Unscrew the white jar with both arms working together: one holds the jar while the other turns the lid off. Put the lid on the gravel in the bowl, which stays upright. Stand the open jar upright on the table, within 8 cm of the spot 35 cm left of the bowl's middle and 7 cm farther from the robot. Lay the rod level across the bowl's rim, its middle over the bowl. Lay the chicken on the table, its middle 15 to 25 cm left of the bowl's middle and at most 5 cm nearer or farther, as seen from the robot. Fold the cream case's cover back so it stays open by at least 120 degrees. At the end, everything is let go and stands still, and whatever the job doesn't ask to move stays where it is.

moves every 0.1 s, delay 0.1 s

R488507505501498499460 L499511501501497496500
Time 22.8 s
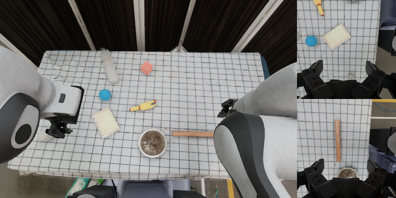C568 R570635276499600498495498400085e565549159 L447632284499600503493503400085e441550163

R475514509501496499460 L497521502502495492500
R463521513502494498460 L496532502502492488500
R468521510501495499460 L497530500501493490500
R466524510500495498460 L497533500501494489500
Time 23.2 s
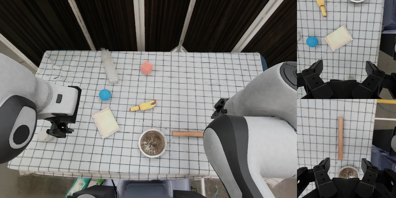C568 R565637279501600500500500400058e565549161 L446635285505600505498505400085e440550163

R465525511501496499460 L498534501502493488500
R460527514501495498460 L497538502503493487500
R468523510500497499465 L497531500502495489500
R466524510500496499475 L497532500502495489500
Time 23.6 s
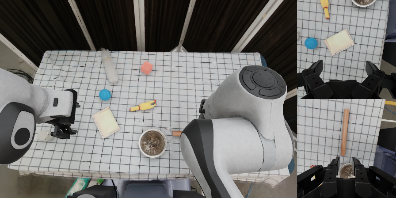C568 R555643282504600502507502400021e565547166 L445644286515599508506507400085e439549165

R465525512501496499484 L498533501502494488500
R460527514501495499493 L498537502503493487500
R467522510500497499500 L499531501502494490500
R466523511500497499500 L499533500502494489500
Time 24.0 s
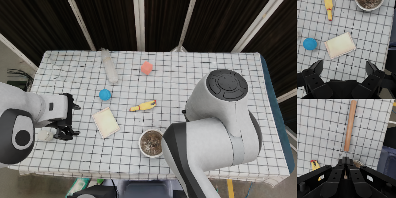C568 R546649285505600505513504401002e565545172 L444652286524596512514508401085e437548168

R464523514501496499500 L501533501502494488500
R459524517501495499499 L501537502503493487500
R467520514500496499499 L501531501502495490500
R466521515500496498499 L500532501502495490500
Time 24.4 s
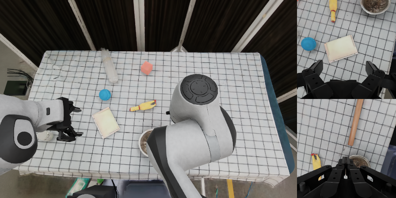C568 R536654288506600507518506402002e563543179 L443660287534593516522509403085e434547173

R465522517501496497499 L500533502502495489500
R460525518501495497499 L498537502502493488500
R467521515500496497499 L498532500501495492500
R466523515500496498499 L497534500501495492500
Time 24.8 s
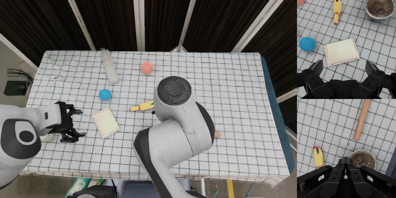C568 R527659291507599509524507403002e561542188 L442668288544588521530508405085e429545181

R464524517501495498499 L497534501502494491500
R460526519502494497499 L497538502502493489500e496495554
R467522515501496498499 L496531502501495493500e502495547
R465523515500496498499 L493533503501495494500
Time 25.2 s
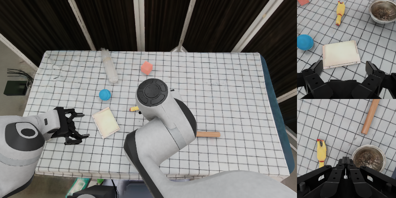C568 R517665295509599512530508405002e558542198 L442676288552581526537506407085e426544191

R463524517500496498499 L492533506501494493500
R458526519501495498499 L492537507502494490500
R465523515501496499499 L493530506501496493500
R463525515501496499499 L491532507501496493500
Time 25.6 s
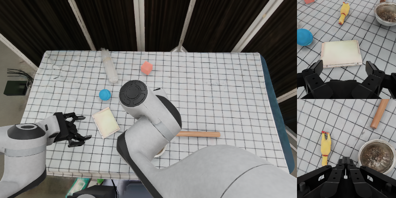C568 R508670299511598514536509407002e556544208 L441685288558575532545504411085e428543205

R462526517501495498499 L492533508501495492500
R457527519501494498499 L492538508502494490500
R464523515501496499499 L492533505501496494500
R463525515501496499499 L491526503
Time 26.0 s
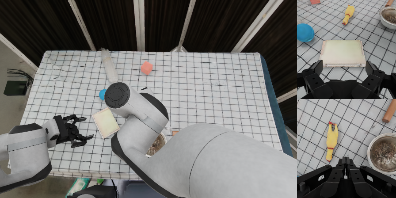C568 R499675302512598517542510410002e554547219 L441692289563568538551501414085e436545222

R462526517501496498499 L492516503
R460526518501495498499 L495507504
R466524516501496498499 L497503504
R471523515501497497499 L499501503
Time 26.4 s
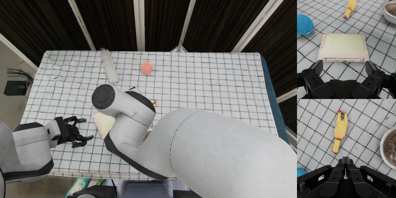C568 R488681305511598519547511413002e551551228 L439697290563568537551499414085e441548232

R476520515501498497499 L499501501
R479518514501498497499 L498502500
R481515512501498497499
R485514511501499497499
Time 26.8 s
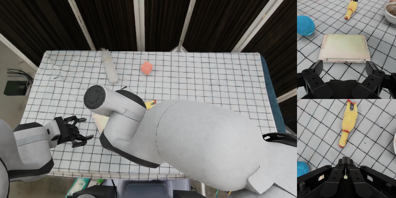C568 R481685308511597520551512415002e547555235 L439697290563567538552500414085e442549234

R487512510501499497499
R489511509501500497499
R490510508501500497499
R490510508501500497499
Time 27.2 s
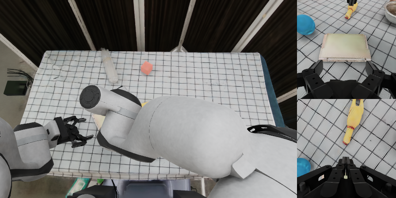C568 R478687310511597521553512416002e545558238 L438697290563567538552500414085e442549234

R490510508501500497499
R493509507
R495507506
R498506505
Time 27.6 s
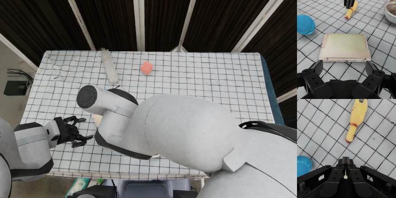C568 R475689310512597521554511416002e544559239 L438697290563567538552500414085e442549234

R499505505
R499504504
R499504504
R498504503
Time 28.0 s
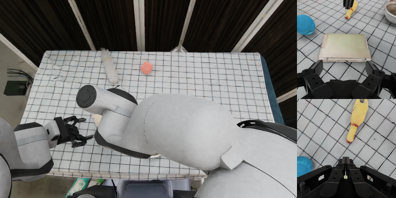C568 R475689311513597521553511416002e543560240 L438697290563567538552500414085e442549234

R499504502
R499502502
R500501501
hold
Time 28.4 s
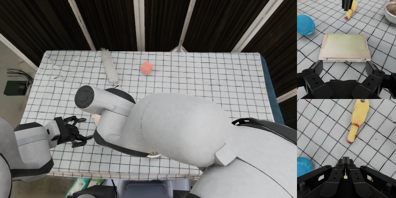C568 R475690312514597521553511416002e542561241 L439697290563567538551500414085e442549234

hold
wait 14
R494511496501498500499 L506508503500498499500
R487521494501497501499 L511516506500497499500
R487523493 L511517504
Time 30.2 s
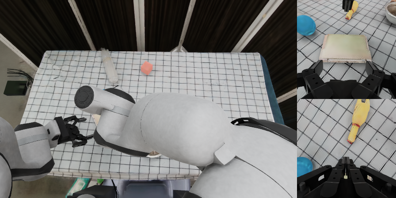C568 R474691312514596522554511416002e542562241 L439697291563567540553500415085e442550235

R486530494 L508519501
R487531497 L502518500
R488531500500499502499 L500515502
R489525503 L498512502
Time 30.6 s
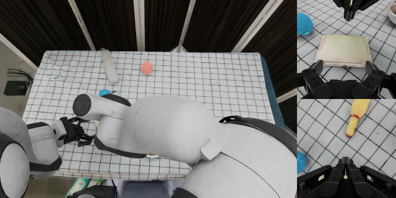C568 R472697308515596523555511418002e539564243 L443701292563566540555499416085e445552239

R490522505 L498512502
R491519506 L498512502
R492518506 L499512502
R492517506 L499512502
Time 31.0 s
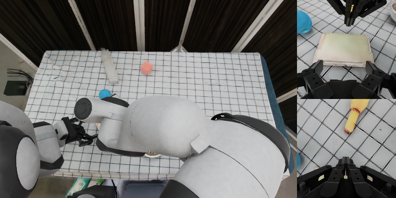C568 R471702308515596523556511418002e537566245 L443703292563567540555499416085e447553242

R492514506 L499513502
R492511506 L499514502
R493509506 L499515502
R493508505 L499513501
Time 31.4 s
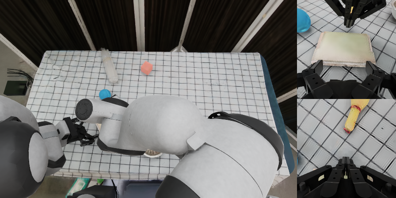C568 R471704308515596523556511418002e536568246 L444705293563567540555499416085e448555244

R493508505 L498510501
R494507504 L497508501
R496505503 L497506501
R498503502 L497505501
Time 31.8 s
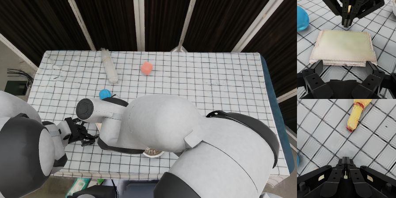C568 R470705309513596523556512418002e536569247 L444706293563567540554499416085e449556246

L497505501
L498505500
L498504500
R500498499 L499502500
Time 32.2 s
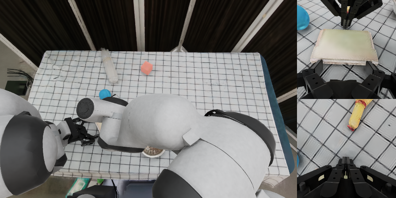C568 R469706309513597523556512418002e536570247 L444707293563567540554500416085e449557247

R501498499
R501498499
R501498499
R501498499
R501498499
R501498499
R501498499
R501498499
R501499499
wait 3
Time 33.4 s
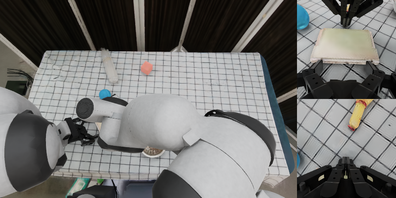C568 R469706310513596523556512418002e536570247 L443708293563567540554500416085e449558248

R502500499
R502500499
R502500499
R502500499
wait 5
R494500495 L501500499
R487500490500501500499 L502500500499501500500
R483500488 L502500500
R480501487 L502500500
